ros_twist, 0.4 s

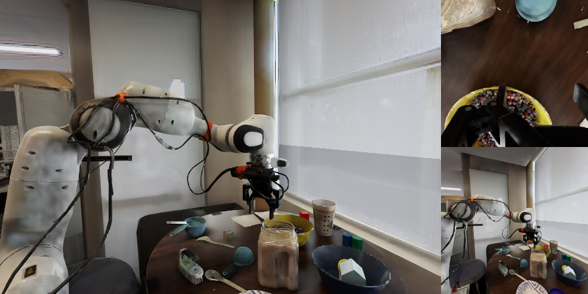R 613 37 118, -2 0 -100, -39 92 0, 76. Camera 163 -554 410, 45 89 -7, 89 -45 -2

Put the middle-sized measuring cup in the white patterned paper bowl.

twist: {linear: {x: -0.198, y: 0.209, z: 0.011}, angular: {x: -0.02, y: 0.00, z: -0.46}}
gripper: {position: 0.084}
